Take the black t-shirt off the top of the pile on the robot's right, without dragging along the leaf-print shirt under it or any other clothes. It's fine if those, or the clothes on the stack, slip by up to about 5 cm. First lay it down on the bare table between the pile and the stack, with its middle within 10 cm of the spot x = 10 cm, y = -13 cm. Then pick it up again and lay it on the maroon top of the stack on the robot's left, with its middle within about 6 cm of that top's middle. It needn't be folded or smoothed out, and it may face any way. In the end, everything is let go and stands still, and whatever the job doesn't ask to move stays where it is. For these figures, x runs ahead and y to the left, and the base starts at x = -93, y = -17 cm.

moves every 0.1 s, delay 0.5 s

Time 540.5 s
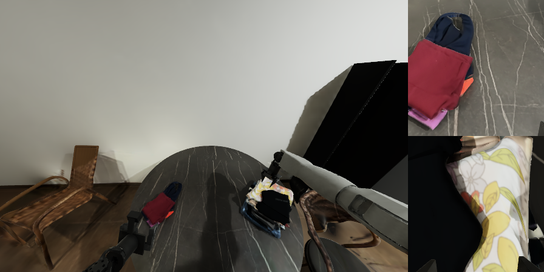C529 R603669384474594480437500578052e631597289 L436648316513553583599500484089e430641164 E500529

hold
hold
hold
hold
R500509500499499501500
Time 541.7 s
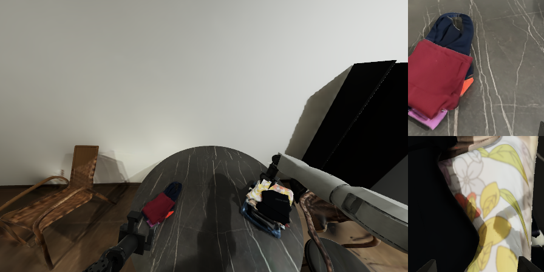C529 R602676385474594479436499577052e628598291 L436648316513553583599500484089e430641164 E500529

R499509499
R498506499
R498506499e498497502
R499508498e498497502
R500507499
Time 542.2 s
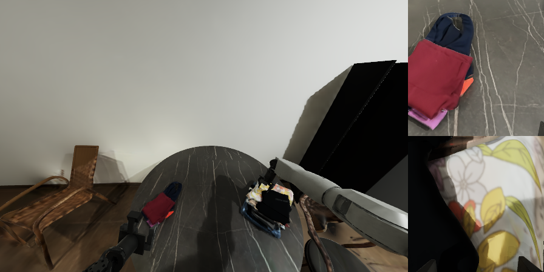C529 R601684384473594478435499576052e623601293 L436648316513553583599500484089e430641164 E500529

R499509498
R499507498
R499505497
R499505497500499500460
R499505497500499500460
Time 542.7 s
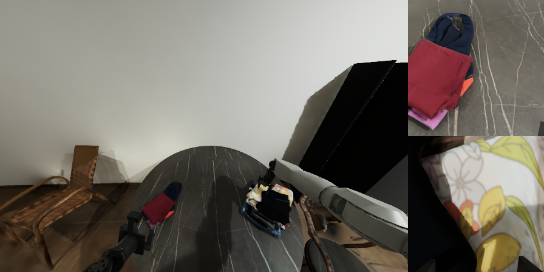C529 R601687384473594478435499576052e622601294 L436648316513553583599500484089e430641164 E500529

R499505497500500500463
R501505495499500499482
R502505494498500498487
R502504495498500499487
R502503495499499499487
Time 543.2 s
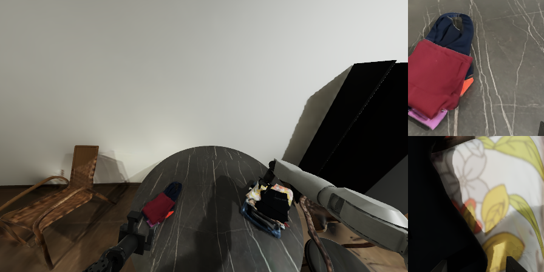C529 R601688385472594479435498576027e621601294 L436648316513553583599500484089e430641164 E500529

R502502496
R502502497
R501501498
R501501498
R501501498
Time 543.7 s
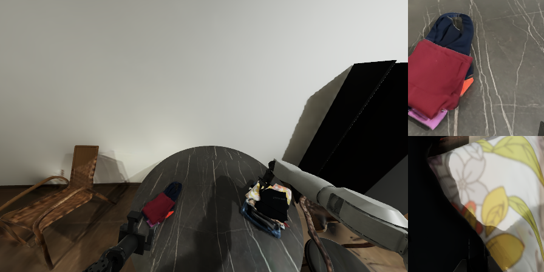C529 R600688385472594479435498576013e620601294 L436648316513553583599500484089e430641164 E500529

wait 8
R505477494
R509453489
R512436489
R512428495502502501490
R498425497504502501490
R482428494504501502490
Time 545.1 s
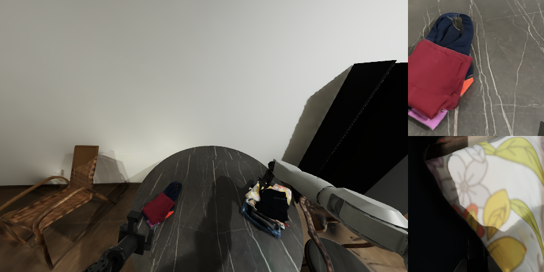C529 R600688384473594478434499575013e622600293 L436648316513553583599500484089e430641164 E500529

R466437488503500502490
R459443486503500502490
R461455488503500502490e513476497
R467463491503500502490e509477500
R472465494504500501490
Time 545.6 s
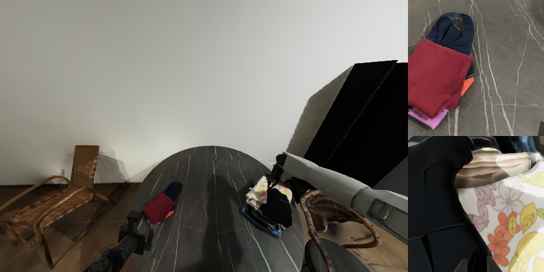C529 R603665374476594475435504576012e639592284 L436648316513553583599500484089e430641164 E500529

R480470499504501502490
R477480495503501502490
R470484492
R464484488e500489504
R473486493e500487506
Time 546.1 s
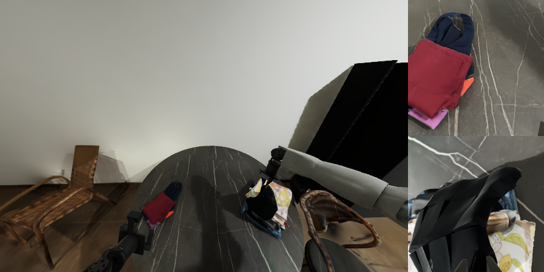C529 R585649364476594475434503575012e646584281 L436648316513553583599500484089e430641164 E500529

R475488495
R471489496503500501490
R465494491
R470494494502499502490
R471496493
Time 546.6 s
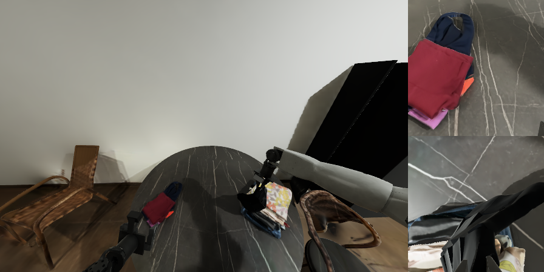C529 R572647355476594475435504576012e647583281 L436648316513553583599500484089e430641164 E500529

R469498491
R467500489
R472496493
R471496493
R469498491
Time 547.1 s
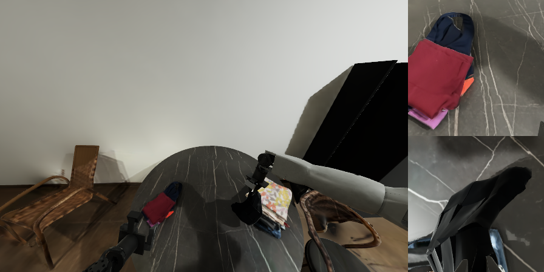C529 R561648350476594476435503576012e645583283 L436648316513553583599500484089e430641164 E500529

R465499488
R471495493502500502490
R471496493
R469498492
R466500489
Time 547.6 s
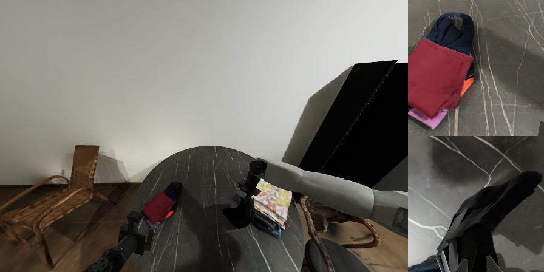C529 R549654343476594476435503576012e642587284 L436648316513553583599500484089e430641164 E500529

R471496493501499503490
R470497501501499503490
R466500508
R461503511
R470497509
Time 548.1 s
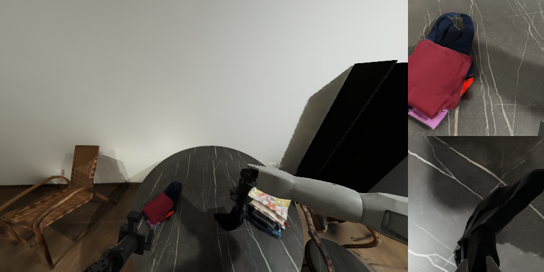C529 R535659336476594477436503577012e636592287 L436648316513553583599500484089e430641164 E500529

R475496517
R479500529
R476503536
R477497525
R477499522
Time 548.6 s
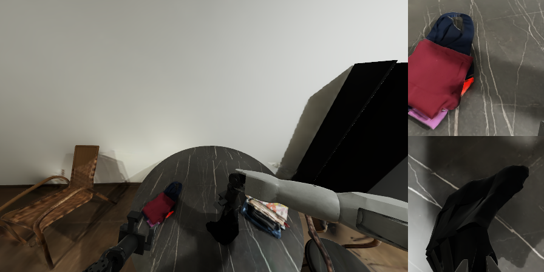C529 R521665334475594476434502575011e626597293 L436648316513553583599500484089e430641164 E500529

R478506525
R478512531
R480505522
R480507518
R479511520
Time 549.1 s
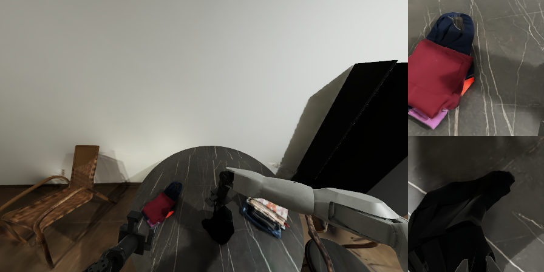C529 R512670343475594476434502575011e615600298 L436648316513553583599500484089e430641164 E500529

R480517526
R483509518e475508503
R483510515e475509502
R482516516
R484521521
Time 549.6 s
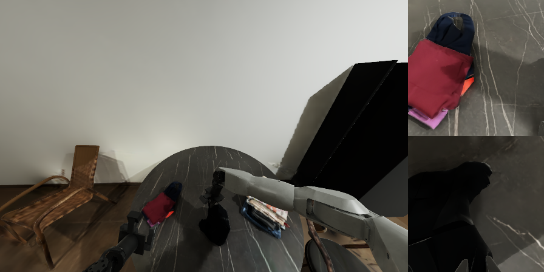C529 R506681353475594477435502576011e603604301 L436648316513553583599500484089e430641164 E500529

R485511516
R485512513
R485517515
R487515516
R489511509
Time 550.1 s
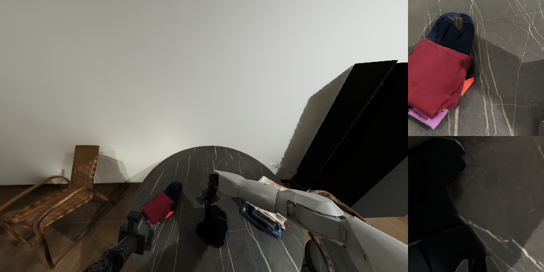C529 R501693359475594476435502576011e592610302 L436648316513553583599500484089e430641164 E500529

R491508507
R493504507
R496501507
R495495507501501501516
R495489509501501501516
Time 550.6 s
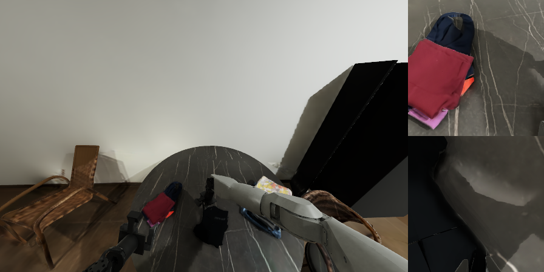C529 R498706363475594476435502576011e580614301 L436648316513553583599500484089e430641164 E500529

R496481509502500502527
R498475509502501502517
R502460509501501502513
R508449512501501501507
R509439516502502502500
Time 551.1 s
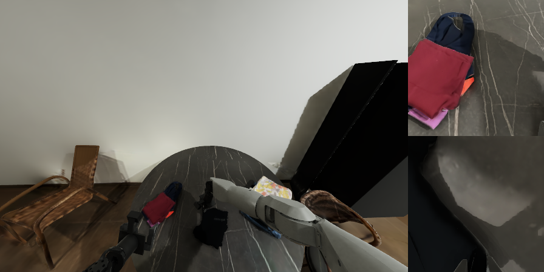C529 R497712362475594476435502576018e576616300 L436648316513553583599500484089e430641164 E500529

R509435517503502502500e530480507
R504455513502501502500e518488503
R500478510502501502500
R498493505
R497493503
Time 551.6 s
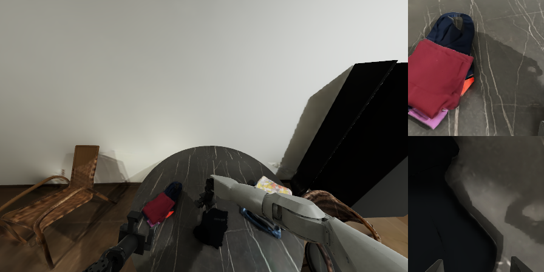C529 R499699361476594475434503575043e583613302 L436648316513553583599500484089e430641164 E500529

R496489507
R496488509
R497490506
R498492504
R499495502
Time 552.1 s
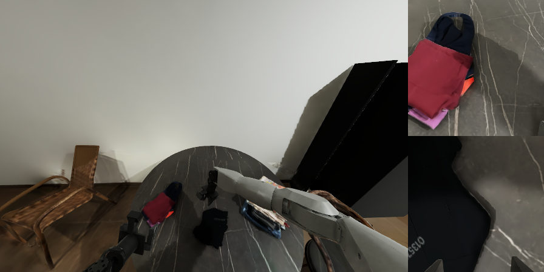C529 R501690362476594476435503576044e590609303 L436648316513553583599500484089e430641164 E500529

R499498501
hold
hold
hold
hold
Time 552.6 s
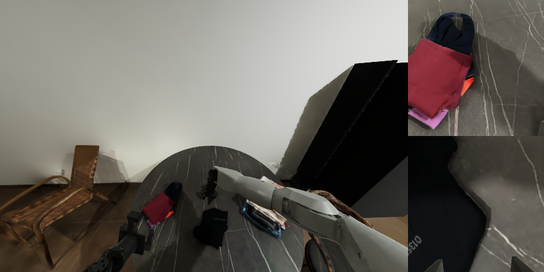C529 R501688364475594477435501576044e590609303 L436648316513553583599500484089e430641165 E500529

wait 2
R512491496500503500500 L510506508498504501494
R525483493500506500500 L520513516495507502494
R535479492500507500500 L524515523494508503500
R533488498500506499500 L513504519497505503500
R531489496500506499500 L513505518497505503494e476500527
R528484492500507500500 L518512518495507504494e473499532
R530479489500507500500 L524517521493509504500
R526487495500505499500 L511505519497505503500
R528489495500505499500 L512504519497505503493
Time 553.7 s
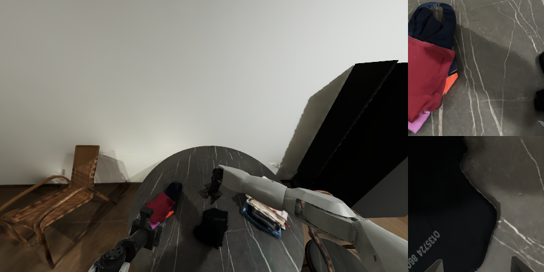C529 R507682362472594479440500580044e600607301 L443653321519559578597500476083e425644173 E500529

R529484492500507500500 L519512518495507503493e477496537
R531479489500507500500 L524516522494508503500e459487549
R528487495500506499500 L509504520497505504500
R528488495500506499500e523497484 L506503522497505505494e464482544
R529484492500507500500e526496481 L514509523496506505494
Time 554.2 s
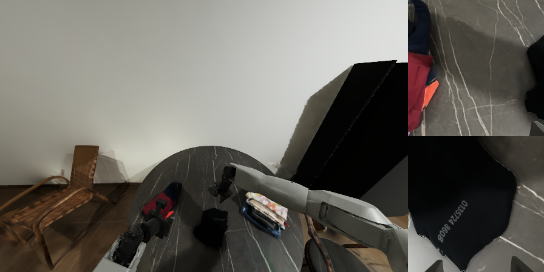C529 R520674359471594483449500586044e615604296 L452659330525566571594502466076e416645188 E500529

R531482487499507500500 L523514523494509504500
R527490491499505499500 L511506522497505504500e476481547
R528489494500505499500 L512507525496506505494e480480552
R528484492500507500500 L515509527495507505494
R531480489500507500500 L520511530495508505500e490479563
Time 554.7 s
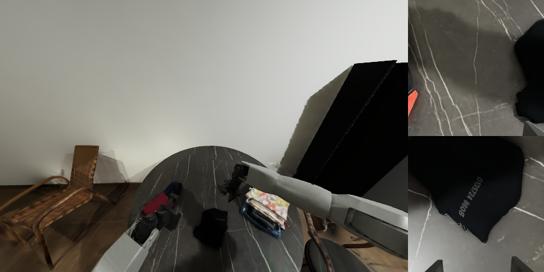C529 R532666356468594487460499591044e627601289 L463667337530573561589501455067e402641206 E500529

R527488494500506499500 L518508525496507504500e492480553
R515496497500503499500 L519512528496507504495e498482554
R503500498 L520516531495507504495e504485556
R498500497 L524519533495507504500e512488557
R499500498 L521513526496505503500e509488546
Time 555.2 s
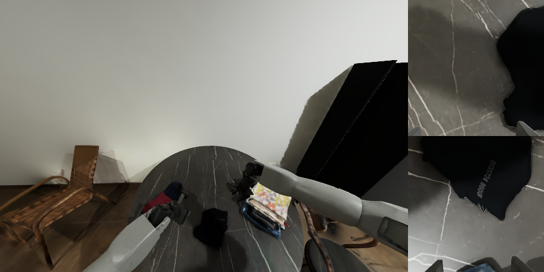C529 R544658352466594490469499595044e638598282 L472674344533580551584500446060e394635226 E500529

L523517524498504502500e513492540
L524520523499503501500e517496535
L521520521
L516510514
L513511508e507495515
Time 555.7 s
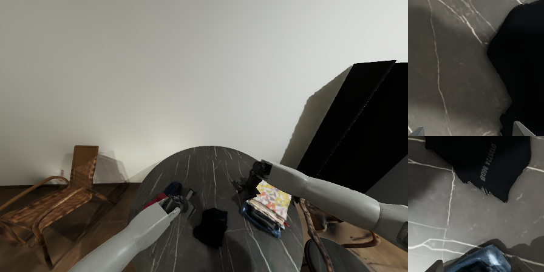C529 R550656352467594492473499596044e643595278 L479682352533585541579500438056e394630244 E500529

L512514504e504493516
L506511508
L503503513
L505503509
L508504504e502493512
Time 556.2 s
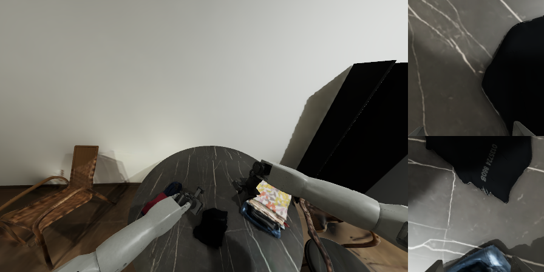C529 R550656352467594492473499596044e643596278 L489692359534586539577499436056e401630257 E500529

L507505502e500490513
L503501506
L499498511
L502501507
L504501503e500492510
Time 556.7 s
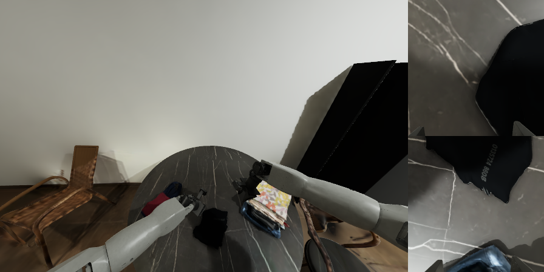C529 R550656351467594492473499596044e643596278 L494699361534586538577499436056e404629261 E500529

L503499502e499491509
L500495504
L496492508
L497496505
L498498502
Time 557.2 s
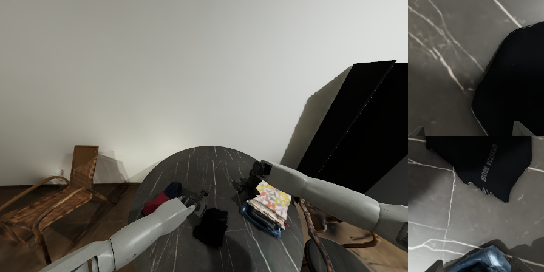C529 R550656351467594492473499596044e643596278 L495702361533586538577499436056e404627265 E500529

L499498501
L499498501
hold
L500498501
hold
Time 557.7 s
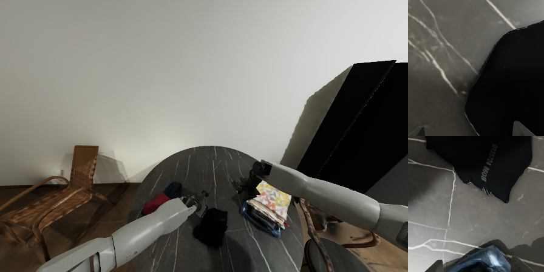C529 R550656351467594492473499596044e643596278 L496701362534586538576499435056e404626266 E500529

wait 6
L501511502499501501500
L502520503
L502517502
L507514499
L506514499
L503515499e505496508
L503512498e503495508
L502506502
L501502505
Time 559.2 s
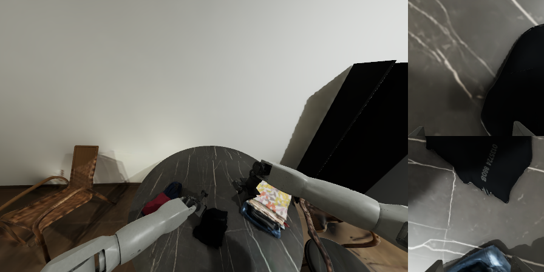C529 R550656351467594492473499596044e643596278 L494707365532586539576500436056e406627268 E500529

L503504502
L504503498
L503504497
L503506497e501496504
L502505497e501495505
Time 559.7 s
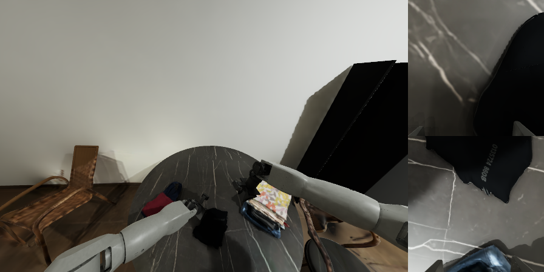C529 R550656351467594492473499596044e643596278 L495713364532587538576500435056e408627270 E500529

L501503497
L501501497
L501502496499500500460
L501502495499500500460
L501502495499500501460
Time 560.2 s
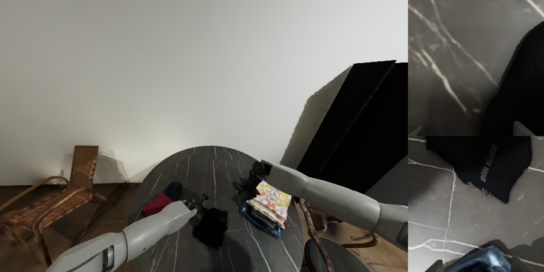C529 R550656351467594492473499596044e643596278 L496715366533586539576500435056e409627271 E500529

L500502496499500501479
L501502495498501500488
L502501496499501500489
L501500497499500500489
hold
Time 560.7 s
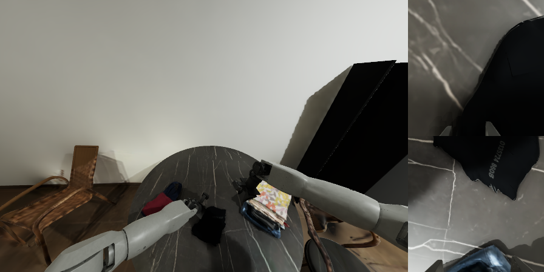C529 R550656351467594492473499596044e643596278 L495714366533586539576501435012e409626272 E500529

hold
hold
hold
hold
hold
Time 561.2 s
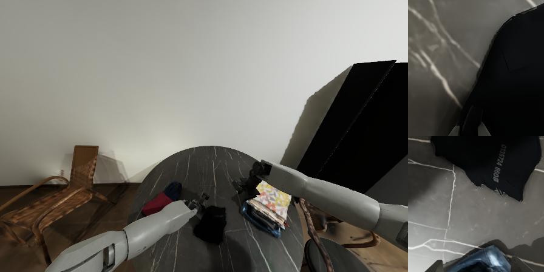C529 R550656351467594492473499596044e643596278 L496715366533586538576500435011e409626271 E500529

L505476495501501499490
L511453491502502498490
L514438490503503497490
L509434498504502498490
L499432500504502497490
L491432500505502497490
L473438499505502498490
L461444500504501499490e457458493
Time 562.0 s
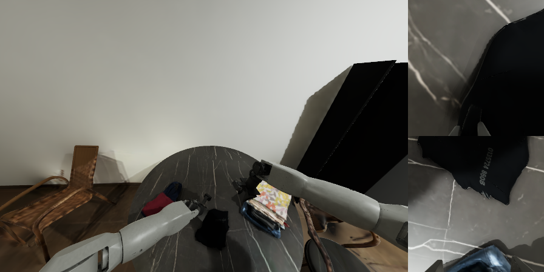C529 R550656351467594492473499596044e643596278 L501704358535587536574498433011e404624270 E500529

L453449500504501500490e455452491
L450447504505502500490
L451446504505502498490
L451447502505501499490
L450448501505501499490
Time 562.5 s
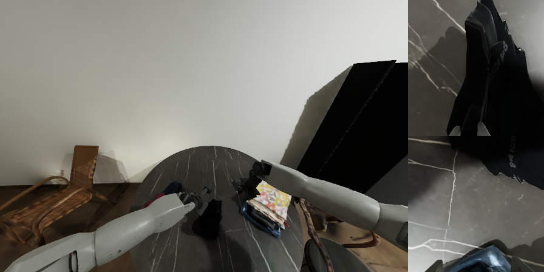C529 R550656351467594492473499596044e643596278 L497679354540584536571497429011e392615266 E500529

L452448501504502499490
L449451503504501499490
L447454506505501500490
L451470510505501500490
L457483514504500500490
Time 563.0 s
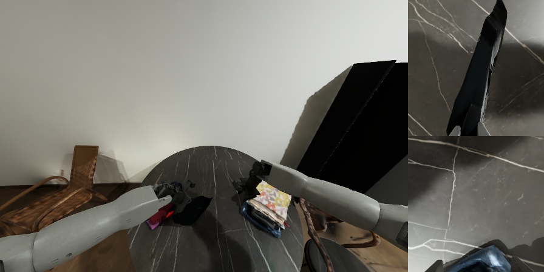C529 R550656351467594492473499596044e643596278 L475659349543583536568497426011e374595257 E500529

L462490516
L475491513
L476494515
L472498518502500500490
L466501521
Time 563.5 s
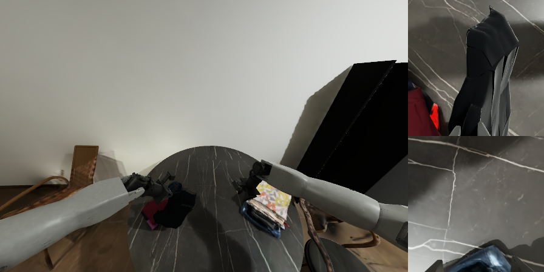C529 R550656351467594492473499596044e643596278 L452644348545582535565498424011e362579245 E500529

L475498517
L480497520502500501490
L479499526
L474501534503500502490
L483497525
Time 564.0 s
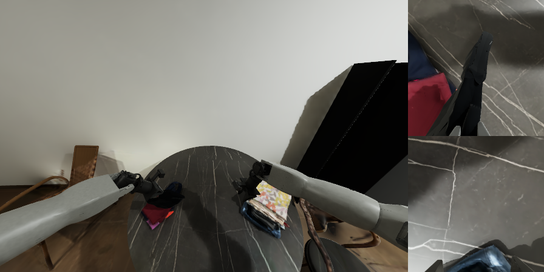C529 R550656351467594492473499596044e643596278 L436647353544582535565497424011e361577242 E500529

L486500524502500501490
L486507525501501500490
L481512531501501502490
L488506522
L490507521501500501490
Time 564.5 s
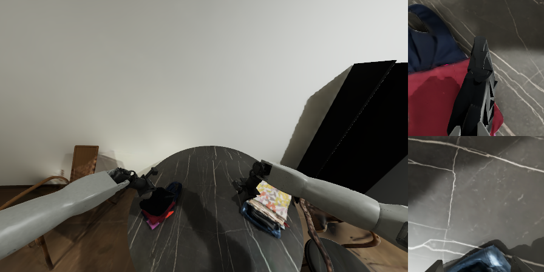C529 R550656351467594492473499596044e643596278 L425651361542584535566499425011e362578245 E500529

L489512523501501501490
L482517528
L490508521502500501490
L494510518
L492516519
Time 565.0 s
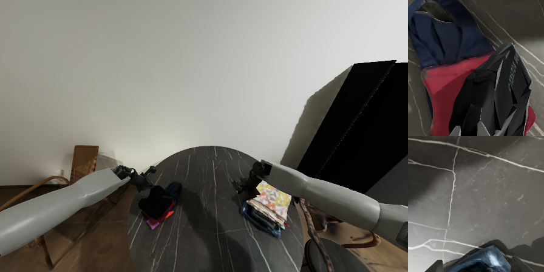C529 R550656351467594492473499596044e643596278 L418659370540586532565498424011e366582252 E500529

L486523522501500501490
L493515515
L497518512
L497522514502502499490
L491527514
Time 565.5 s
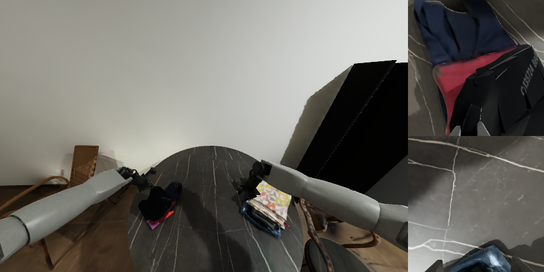C529 R550656351467594492473499596044e643596278 L412669378539586532566498425011e370587259 E500529

L496521508
L500517506
L501513507
L499512507
L500508507
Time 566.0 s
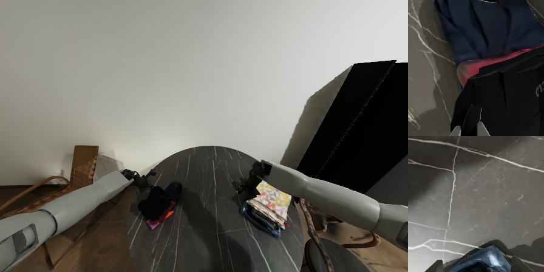C529 R550656351467594492473499596044e643596278 L405683385538586533566499425011e377594266 E500529

L499506506
L500504505
L500502505e506506501
L500502505e505506501
L500504504
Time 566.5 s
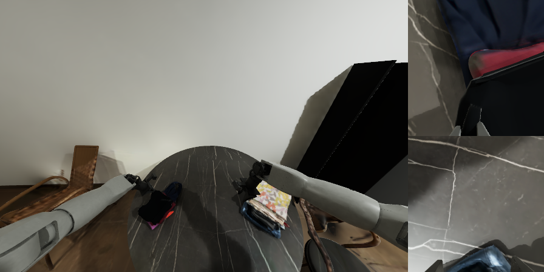C529 R550656351467594492473499596044e643596278 L405693386538587532566499425010e382599270 E500529

L500503504
L500499505
L500496505
L500494505
L500493505
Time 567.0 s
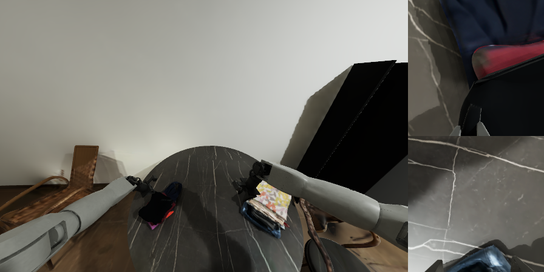C529 R550656351467594492473499596044e643596278 L405697386538587532566499425010e385602271 E500529

L500493505
L500494503
L500496502
L499496502
L500497501
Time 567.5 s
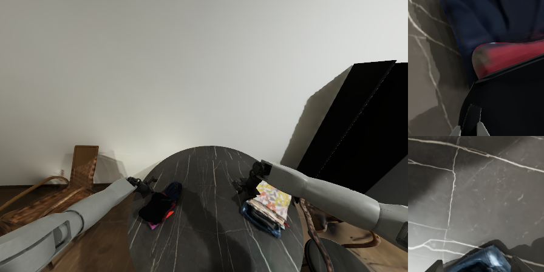C529 R550656351467594492473499596044e643596278 L405698386538587532566498425010e386603272 E500529

L500497501
L500498501
L500498501
L500498500
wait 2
L500498500500500500517
L500497500500500500517
L500492500500500500528
L500487500500500500517
L498469499500500500512
L495453497500499500505
L491443493501499500506
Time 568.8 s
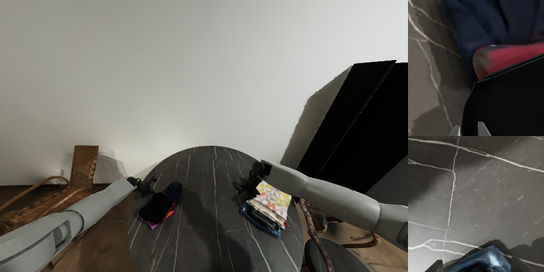C529 R550656351467594492473499596044e643596278 L405698387539586532565499424018e386602271 E500529

L486443490501499500505
L485449482500499501507
L486453478500499501505
L487453476500500500506e477478469
L485453476500500500505e479479470
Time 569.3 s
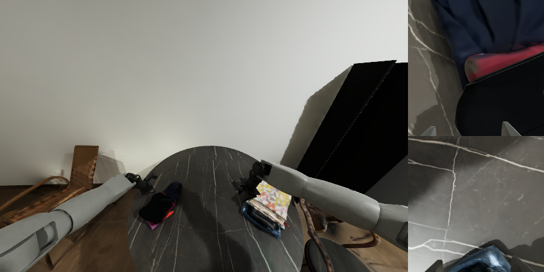C529 R550656351467594492473499596044e643596278 L406686385539586532565499424043e380597268 E500529

L489474484
L494497490
L501505496
L505505497
L503503497
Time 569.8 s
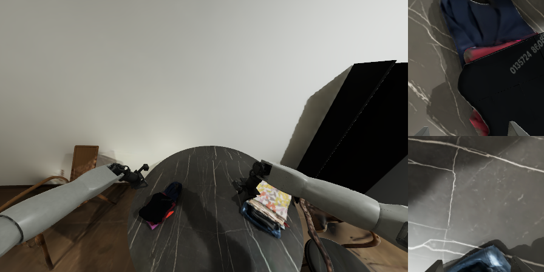C529 R550656351467594492473499596044e643596278 L401659378539586534565500424051e368585256 E500529

L501502498
L501501498
hold
hold
hold
